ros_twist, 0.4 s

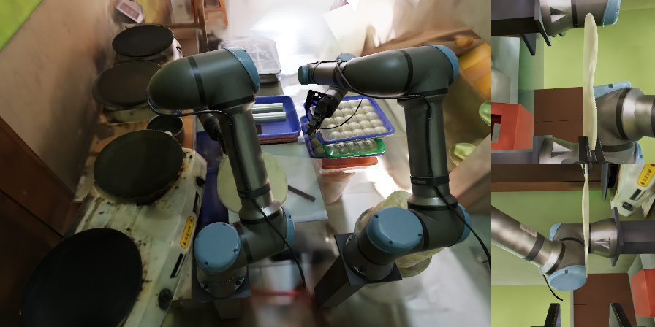R 442 -132 269, -77 64 0, 0 -1 -100, 41. L 358 161 250, -91 -41 -5, -7 3 100, 4. Camera -260 182 1013, 60 -6 -80, -10 -99 0

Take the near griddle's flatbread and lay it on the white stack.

right_twist: {linear: {x: 0.000, y: 0.000, z: 0.000}, angular: {x: 0.00, y: 0.00, z: 0.00}}
right_gripper: {position: 0.040}
left_twist: {linear: {x: 0.087, y: -0.198, z: 0.028}, angular: {x: 0.04, y: 0.14, z: 0.52}}
left_gripper: {position: 0.000}
